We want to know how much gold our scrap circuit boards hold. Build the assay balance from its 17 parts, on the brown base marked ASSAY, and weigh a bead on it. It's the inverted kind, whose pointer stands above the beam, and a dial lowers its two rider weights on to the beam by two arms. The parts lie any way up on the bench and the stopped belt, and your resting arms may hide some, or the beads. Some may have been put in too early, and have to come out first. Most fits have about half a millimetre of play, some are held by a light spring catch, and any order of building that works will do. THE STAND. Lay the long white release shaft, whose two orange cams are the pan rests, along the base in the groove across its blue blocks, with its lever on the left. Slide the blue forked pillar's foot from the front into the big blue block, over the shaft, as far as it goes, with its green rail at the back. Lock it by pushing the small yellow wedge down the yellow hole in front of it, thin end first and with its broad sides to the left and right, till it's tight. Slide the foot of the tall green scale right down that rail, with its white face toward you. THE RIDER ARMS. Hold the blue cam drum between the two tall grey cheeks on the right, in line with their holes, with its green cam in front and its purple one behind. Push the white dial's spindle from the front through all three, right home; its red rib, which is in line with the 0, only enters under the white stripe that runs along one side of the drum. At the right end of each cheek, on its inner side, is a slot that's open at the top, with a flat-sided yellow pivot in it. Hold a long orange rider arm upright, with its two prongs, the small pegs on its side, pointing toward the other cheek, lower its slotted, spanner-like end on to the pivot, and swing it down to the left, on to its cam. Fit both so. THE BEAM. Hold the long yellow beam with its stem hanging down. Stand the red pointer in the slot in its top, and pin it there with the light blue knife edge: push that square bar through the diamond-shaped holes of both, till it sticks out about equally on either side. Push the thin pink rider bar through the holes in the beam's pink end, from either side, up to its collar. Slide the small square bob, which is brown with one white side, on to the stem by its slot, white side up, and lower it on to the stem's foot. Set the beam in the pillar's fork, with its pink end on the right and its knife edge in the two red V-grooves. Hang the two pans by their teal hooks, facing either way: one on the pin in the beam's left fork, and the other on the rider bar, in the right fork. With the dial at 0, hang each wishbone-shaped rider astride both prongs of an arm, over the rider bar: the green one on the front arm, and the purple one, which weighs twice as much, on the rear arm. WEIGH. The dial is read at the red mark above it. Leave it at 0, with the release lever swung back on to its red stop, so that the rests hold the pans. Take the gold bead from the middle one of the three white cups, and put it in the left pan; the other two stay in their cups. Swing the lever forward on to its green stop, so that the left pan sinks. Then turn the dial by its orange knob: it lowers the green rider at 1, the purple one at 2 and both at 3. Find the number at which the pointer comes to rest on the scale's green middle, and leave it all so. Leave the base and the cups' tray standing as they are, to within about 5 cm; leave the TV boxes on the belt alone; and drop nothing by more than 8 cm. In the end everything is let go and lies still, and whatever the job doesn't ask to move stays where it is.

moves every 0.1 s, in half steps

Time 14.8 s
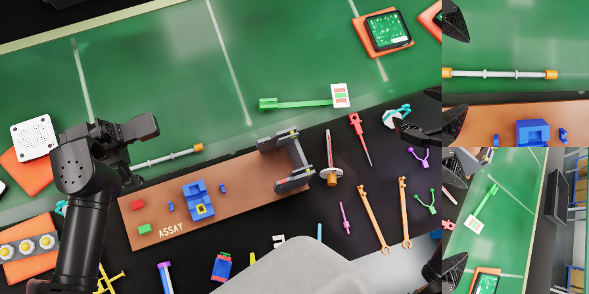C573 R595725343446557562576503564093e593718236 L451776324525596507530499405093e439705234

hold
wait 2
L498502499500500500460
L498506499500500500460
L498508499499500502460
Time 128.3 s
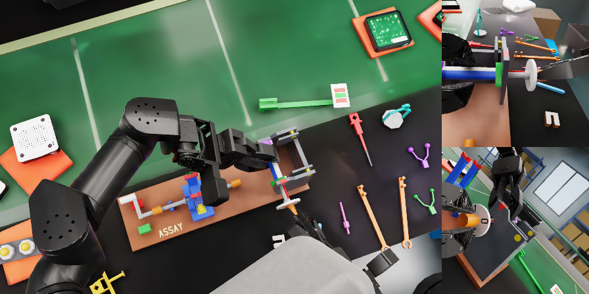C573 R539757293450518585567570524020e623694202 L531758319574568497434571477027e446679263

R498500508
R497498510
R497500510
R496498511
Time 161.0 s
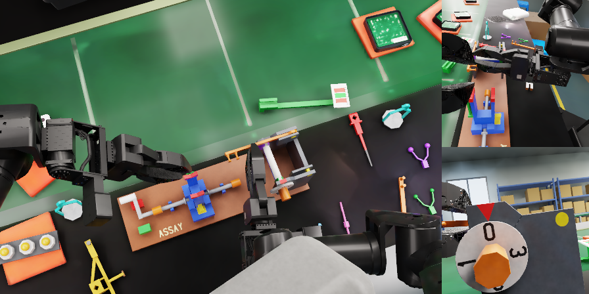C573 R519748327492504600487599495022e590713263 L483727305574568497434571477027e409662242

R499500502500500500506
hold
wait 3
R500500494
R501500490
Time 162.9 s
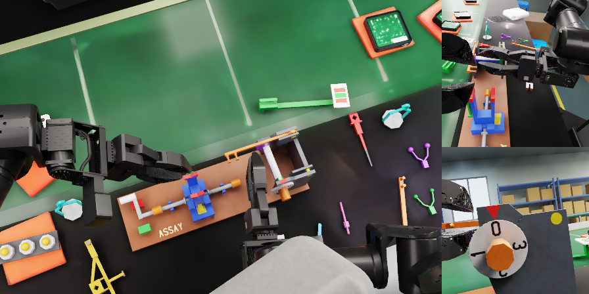C573 R519748321492504600487599495025e590715258 L483727305574568497434571477027e409662242

hold
hold
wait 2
Re499500497
R499498502502502507500e503500499
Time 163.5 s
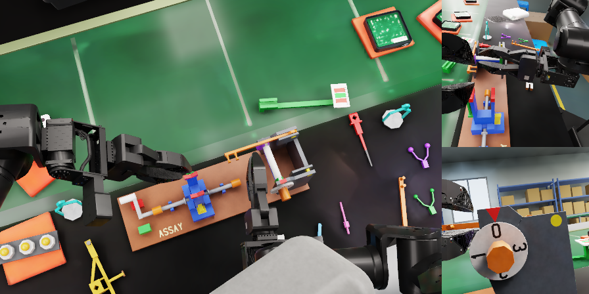C573 R519747321492503600486599496025e591715257 L483727305574568497434571477027e409662242

R499498502502502513500e506498502
R501496503501500517500e511496504
R503494505503500524500e518494503
R501490504504500528500e520494504
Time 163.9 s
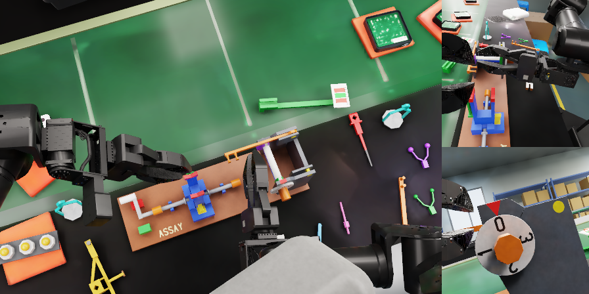C573 R519746322493500600470595497025e593714258 L483727305574568497434571477027e409662242

R504488501503500530500e521492506
R508484502504502535500e524492505
R509482505505502537500e524490505
R511480504505500539500e525490506
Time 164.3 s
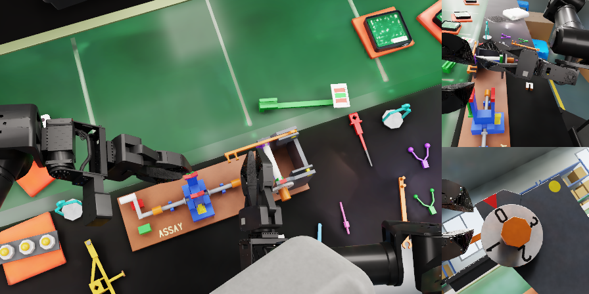C573 R520742323495496600445583501025e598713259 L483727305574568497434571477027e409662242

R514480502505500539500e529488507
R518478501504502541500e527488506
R520476502504502541500e527488506
R522476503503500539500e527486508
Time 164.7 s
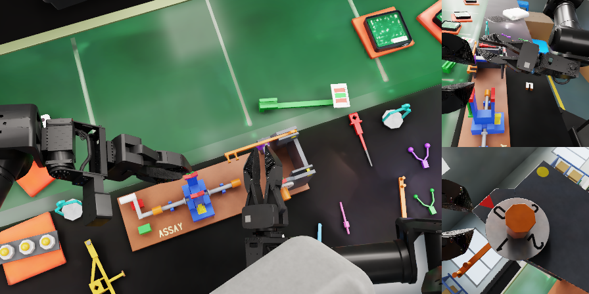C573 R524737323498492600421562503025e603710260 L483727305574568497434571477027e409662242

R522476503503500537500e525486508
R524478503502500534500e524488505
R523480501500500534500e522488505
R523482501501500530500e520490504
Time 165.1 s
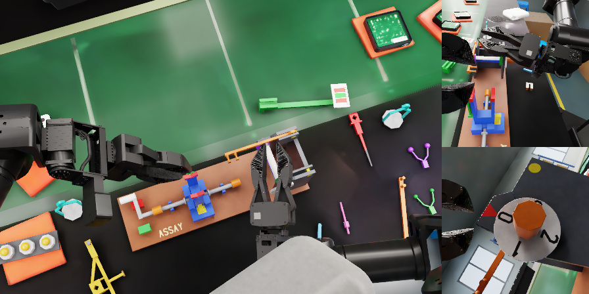C573 R528733323500491600409541504025e607708261 L483727305574568497434571477027e409662242

R519486500501500525500e516490503
R517490499500500519500e511492504
R513492500500500513500e510494503
R508494500500500508500e506496502
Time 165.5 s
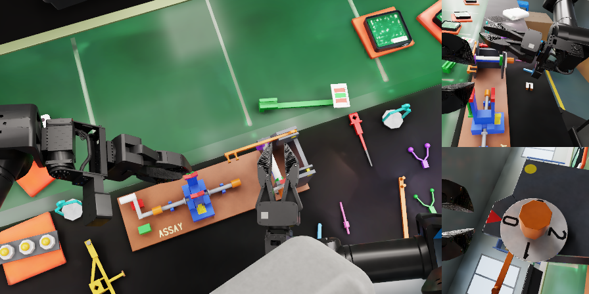C573 R531731323502491600404527504025e610706261 L483727305574568497434571477027e409662242

R504496501e502498501
hold
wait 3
R501500504e498502499
R504502514496506499500e496504499
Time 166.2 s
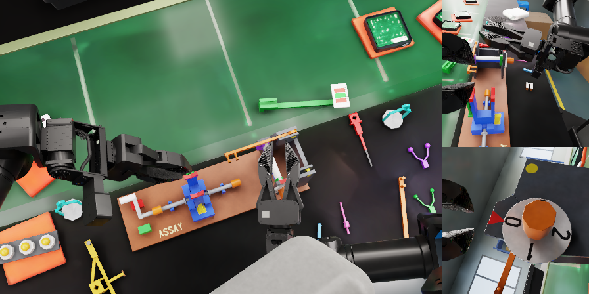C573 R532731324503492600404526505025e610706261 L483727305574568497434571477027e409662242

R511504526490512497500e493506496
R514502536486516498500e492508493
R520502544482518499500e490508491
R523504547477520501500e491510489
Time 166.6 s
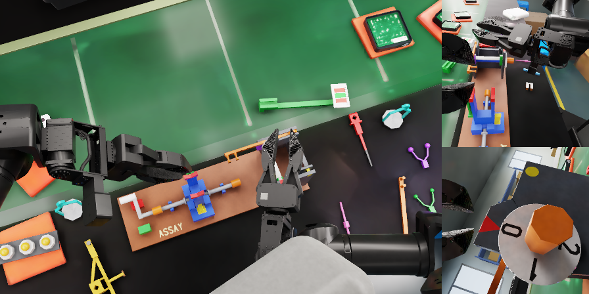C573 R536732332514504599405530513025e609708260 L483727305574568497434571477027e409662242

R529506549472520502500e489510488
R530506545468518503500e490510486
R533506542467514505500e493510483
R532504533466510508500e493510481
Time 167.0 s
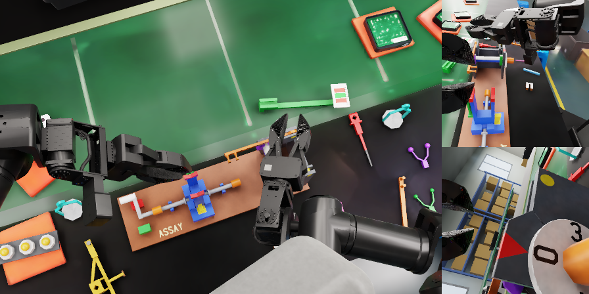C573 R542735340524528593407532515025e607710257 L483727305574568497434571477027e409662242

R534502525465508510500e494510479
R530494518469504511500e494510479
R530490511471500512500e496508478
R528486504474496515500e497508476
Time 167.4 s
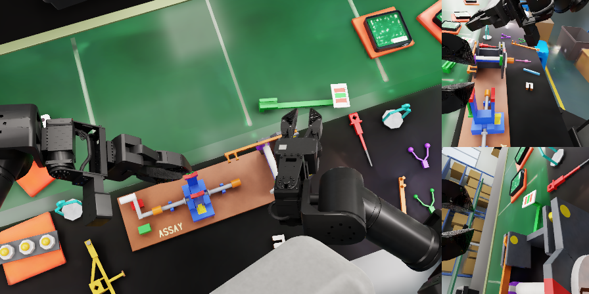C573 R547735343521551583404528507025e606711253 L483727305574568497434571477027e409662242

R527480500481492515500e500506473
R525476493483490514500e502506473
R524474489488490513500e501506477
R524472489493492510500e501504477
